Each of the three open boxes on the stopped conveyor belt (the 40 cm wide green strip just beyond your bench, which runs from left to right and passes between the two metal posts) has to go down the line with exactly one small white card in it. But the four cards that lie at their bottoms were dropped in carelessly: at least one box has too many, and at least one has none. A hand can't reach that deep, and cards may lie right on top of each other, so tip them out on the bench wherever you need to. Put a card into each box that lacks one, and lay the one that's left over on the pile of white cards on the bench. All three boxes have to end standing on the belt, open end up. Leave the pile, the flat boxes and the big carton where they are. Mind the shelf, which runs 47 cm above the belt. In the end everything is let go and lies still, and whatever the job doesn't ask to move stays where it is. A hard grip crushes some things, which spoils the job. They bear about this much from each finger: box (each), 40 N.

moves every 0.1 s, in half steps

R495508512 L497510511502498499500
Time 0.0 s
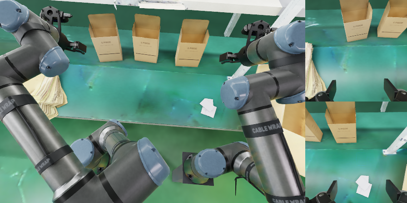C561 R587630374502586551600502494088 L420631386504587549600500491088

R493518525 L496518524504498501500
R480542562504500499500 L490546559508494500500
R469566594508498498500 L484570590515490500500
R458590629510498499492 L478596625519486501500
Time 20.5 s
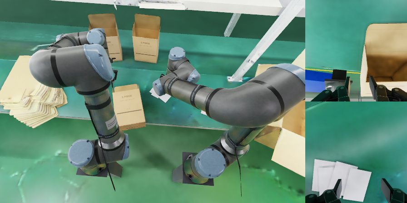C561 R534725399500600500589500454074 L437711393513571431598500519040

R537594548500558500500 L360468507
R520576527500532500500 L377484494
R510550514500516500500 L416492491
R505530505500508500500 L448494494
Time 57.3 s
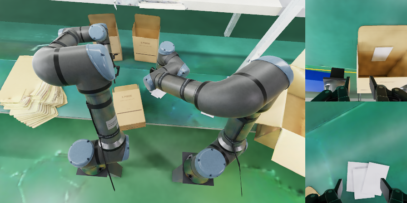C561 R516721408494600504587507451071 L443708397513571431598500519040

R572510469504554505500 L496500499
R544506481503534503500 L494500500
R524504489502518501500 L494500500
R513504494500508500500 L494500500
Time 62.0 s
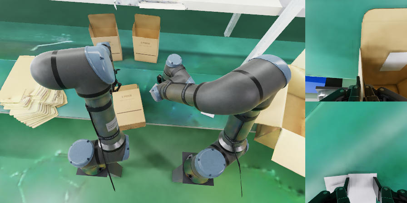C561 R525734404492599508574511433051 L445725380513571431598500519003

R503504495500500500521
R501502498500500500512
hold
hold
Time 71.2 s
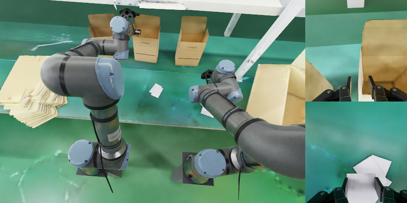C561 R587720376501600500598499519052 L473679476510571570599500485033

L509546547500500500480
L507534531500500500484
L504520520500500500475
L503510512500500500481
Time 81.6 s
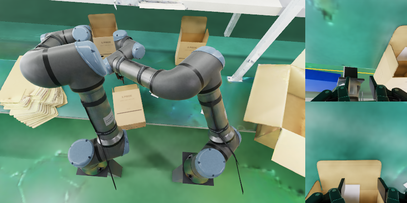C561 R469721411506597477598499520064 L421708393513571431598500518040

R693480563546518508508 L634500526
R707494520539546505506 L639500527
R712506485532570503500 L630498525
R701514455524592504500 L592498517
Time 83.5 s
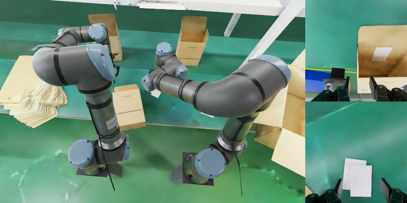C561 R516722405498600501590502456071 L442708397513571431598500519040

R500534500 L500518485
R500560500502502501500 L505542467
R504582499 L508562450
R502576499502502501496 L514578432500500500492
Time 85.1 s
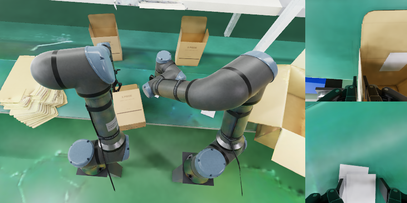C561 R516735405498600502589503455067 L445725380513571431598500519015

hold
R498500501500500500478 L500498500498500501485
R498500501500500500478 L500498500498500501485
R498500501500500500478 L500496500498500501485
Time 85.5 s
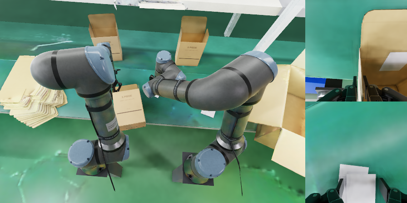C561 R516735405498600502589503455067 L445725380513571431598500519015

hold
R498500501500500500488 L500498500500500500493
R498500501500500500494
R500500500500500500494
R500500500500500500494
R500490500 L502486508506500500497
R500482500 L506472515513502502497
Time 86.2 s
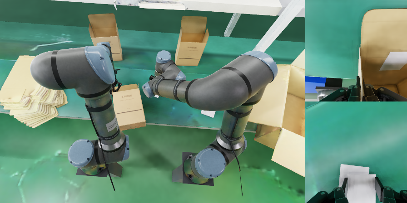C561 R516735405498600502589503455052 L445724380513571431598500519003

R507454494499494498490 L514432535533506505497
R512426490499486498490 L522396554548508507497
R547424468499452498490 L532358576567512510497
R580432446499422496490 L539330591580514510497
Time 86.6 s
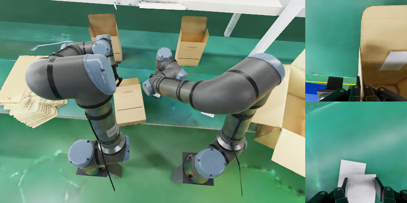C561 R518728404498600501593502462052 L447714386509583444599500515003

R602448433499402496490 L548322611593518511497
R615466423498394494490 L557318625603520510497
R598478435499408496490 L563334638609522508497
R580486446499426496490 L567348645614524507497
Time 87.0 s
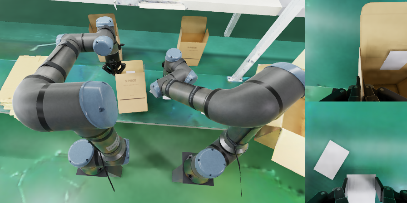C561 R530723396500600501600500502052 L454693401502598481600499507003

R554490464499452498490 L568372651616526504497
R533494478499470498490 L570390657617526502497
R519496486500484500490 L570416671616526498497
R510498493500492500490 L571436683613526495497
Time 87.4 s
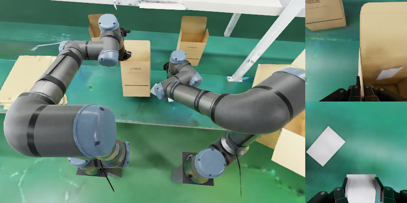C561 R534722393500600500598499518052 L462680421502596529600499496003

R507500496 L568460699602524494497
R505500496 L563480711591522492497
R504500499 L555496719569516493497
L546508724548512494497
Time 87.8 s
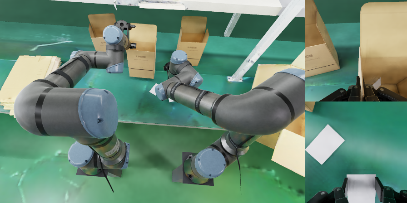C561 R535722392501600500598499519052 L469677446508577563599500487003

L538514728530506497497
L533518732516504498497
L525530690508502500497
L520540648
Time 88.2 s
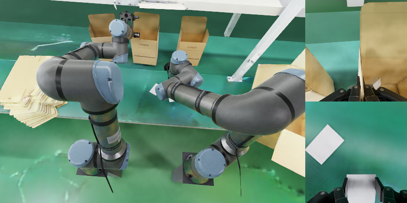C561 R535722392500600500598500519052 L473679472510571570599500485003

L513538596
L508532558
L505522532
L502514516
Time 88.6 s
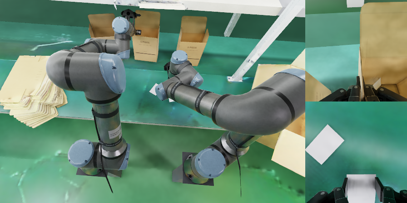C561 R535722392500600500598500519052 L474683481511571570599500485003

L502508508
L501504504
hold
hold
hold
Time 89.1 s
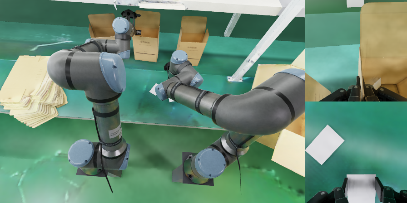C561 R535722392500600500598500519052 L474684481511571570599500485003

L500500500500500500537
L500500500500500500537
L498492494500500500537
L498484486500500500537
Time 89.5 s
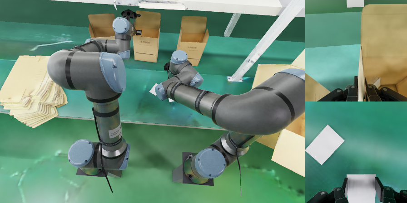C561 R535722392500600500598500519052 L474683482511571570599500485018

L494460464500500500529
L490438445500500500515
L478438400
L467444362
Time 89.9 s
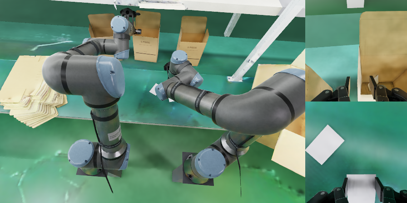C561 R535722392500600500598500519052 L473678475511571570599500485040

L440460336500496500500
L418474322500492500500
L374484357500486500500
L339492394500480500500
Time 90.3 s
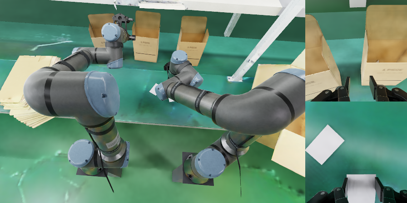C561 R535722392500600500598500519052 L464674457508571570599500488040

L310496440500476500500
L292500472500474500500
L283500491500472500500
L278502501500472500500
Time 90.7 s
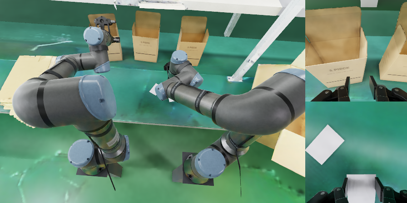C561 R535722392500600500598500519052 L443673452502571571600500497040

L290502516500472500500
L302502528500474500500
L346502536500480500500
L382502540500484500500
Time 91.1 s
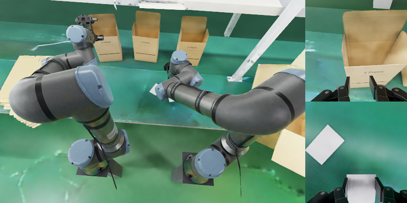C561 R535722392500600500598500519052 L417673455493570571600500509040

L425502530500490500500
L456502521
L476502511
L489502505
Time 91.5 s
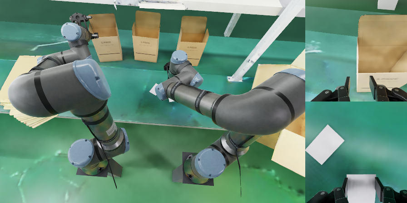C561 R535722392500600500598500519052 L410673458491570571599500512040

L494500502
hold
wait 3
L498502509
L497502518
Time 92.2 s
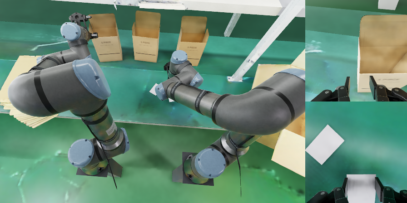C561 R535722392500600500598500519052 L409673458491570570599500513040

L492508546
L487514570
L487534585500500500491
L487552593500500500491
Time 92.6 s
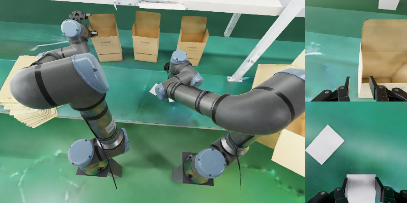C561 R535722392500600500598500519052 L408675465491571570599500513040

L490558582500500500479
L493558569500500500479
L497546549500502500480
L499534534500502500484
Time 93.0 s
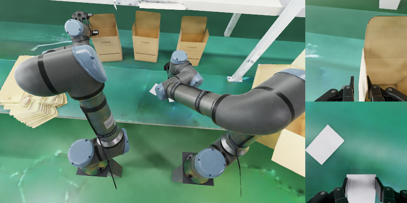C561 R535722392500600500598500519052 L406681473491571570599500513025

L500520521500502500475
L501510512500500500481
L502502508500500500483
L503498503500500500485
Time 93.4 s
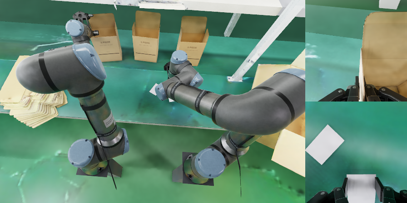C561 R535722392500600500598500519052 L406684476491571570599500513005

L502498501500500500493
hold
hold
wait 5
L501492496
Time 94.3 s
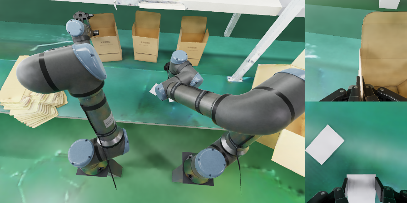C561 R535722392500600500598500519052 L406684476491571570599500513003

L501484489
L501474452
L503466416
L503468366
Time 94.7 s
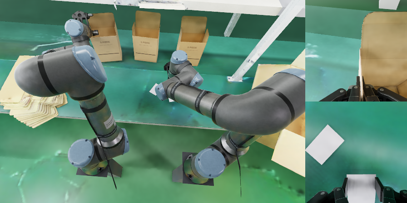C561 R535722392500600500598500519052 L407681471491571570599500513003

L504472326
L515476298487500499497
L525478283476500496497
L547484280450498493497
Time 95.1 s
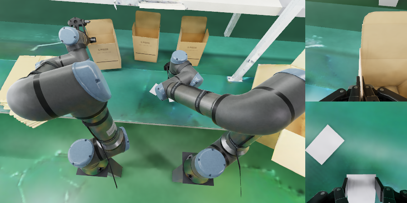C561 R535722392500600500598500519052 L408677449491573567599500513003

L566490281431498491497
L581510298411496488497
L592526313398496486497
L596548333392496485497
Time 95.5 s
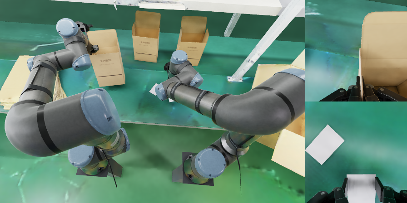C561 R535722392500600500598500519052 L417678426495592539599499514003

L597566345387496484497
L597588353385496483497
L597606360385496483497
L595624360385496483497
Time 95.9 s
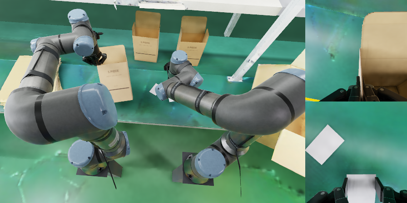C561 R535722392500600500598500519052 L429688408502600493599499516003

L593638361384496481497
R491496507 L589648362389496482497
R481490514 L586652363393496481497
R454478536 L566644383415496485497
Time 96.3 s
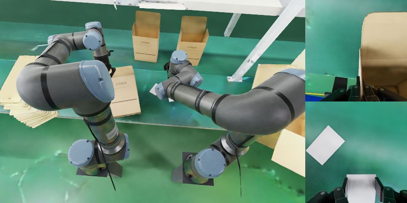C561 R534722393500600501598500519052 L440705392510586449598500518003

R429466558 L550634405435498490497
R400452581 L532610430457498494497
R379442599 L520590446474500495497
R373438603 L512564463485500498497
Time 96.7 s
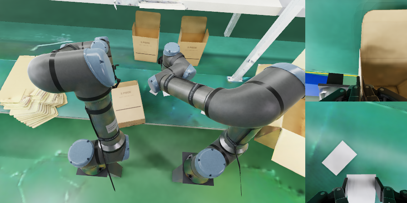C561 R526718400500600501598500519052 L444718383513573433598500519003

R373438603 L507544475491500498497
R397450584 L504526484496500499537
R417460567 L502516491498500499537
R446476543 L500510494498500501537
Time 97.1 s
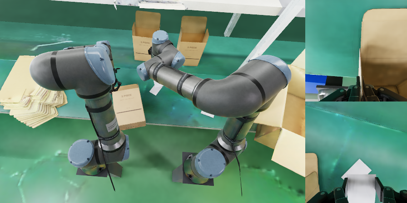C561 R511710412500600501598500519052 L445723381513571431598500519007

R468486526 L501506496498500501537
R483494513 L501504496500500500529
R491498507 L501504498500500500515
R495500504
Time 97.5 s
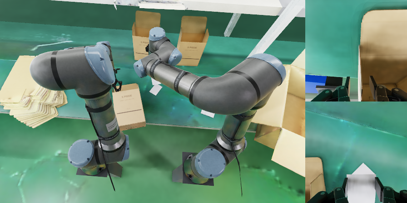C561 R508709415500600501598500519052 L445724380513571431598500519040

hold
hold
hold
hold
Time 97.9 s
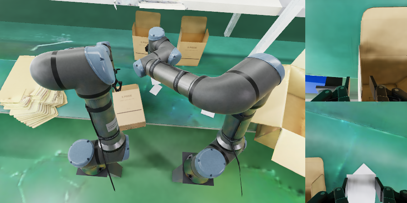C561 R508709415500600500598500519052 L445724380513571431598500519040

L497488511
L495478520
R485496500498500499490 L490450551
R471494502496500499490 L485426577
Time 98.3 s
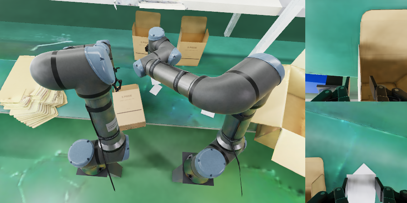C561 R508709415501600500598499519052 L445721383513571431598500519040

R427488506489500497490 L455410590
R384482510485500498490 L428402596
R340484508480500497490 L383422563
R309488507478500496490 L351446530
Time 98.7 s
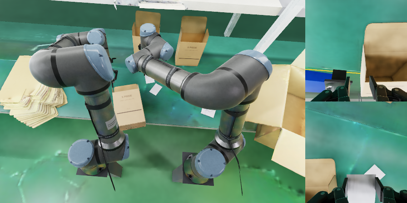C561 R496707416502600495598499519052 L437711393513571431598500519040

R290500502476500495490 L356468506
R282510496474500495490 L375484492
R313550479469500494490 L412490492
R346584463465500493490 L446494495
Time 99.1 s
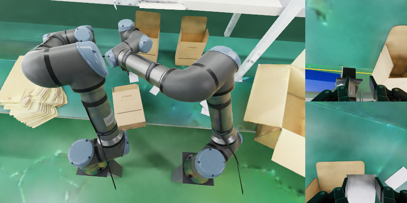C561 R471709416504599484598499519052 L422709393513571431598500519040

R398612450465500493490 L470496496
R440628444465502493490 L485496498
R469612451471502494490 L491498498
R486594460476502496490 L496498499
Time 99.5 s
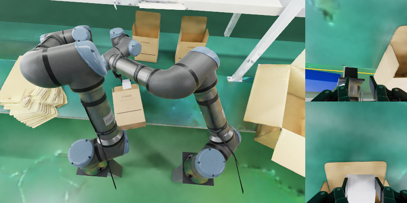C561 R462722410506595470598499519052 L420708393513571431598500519040

R494562473484500496490
R498538484491500498490
R500520492
R499510496
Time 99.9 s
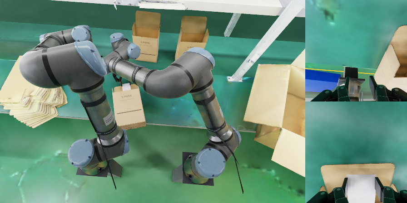C561 R461728407507594465598499518052 L419708392513571431598500519040

R499504498
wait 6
R501502489498500499490
R502504479494500500490
R506508448487498498490
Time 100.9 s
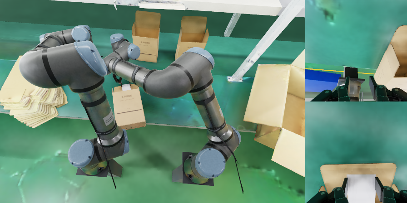C561 R461729406507593464598499519052 L420708392513571431598500519040

R508514421480498495490
R511514407480498495490
R512512403482498497490
R512508419487498498490
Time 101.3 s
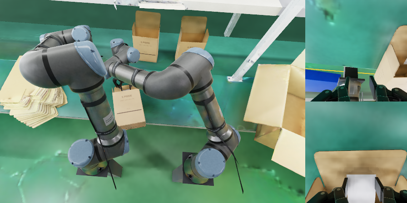C561 R462731397509590458598499519052 L420708392513571431598500519040

R509506437491498498490
R505502461494500500514
R504498478498500501511
R501496489498500501511
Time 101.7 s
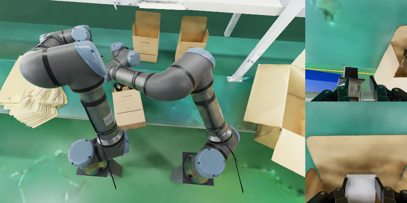C561 R463732390510588454598499520053 L420708392513571431598500519040

R501496496500500500511
R499494498500500500509
R500496500
R500496500
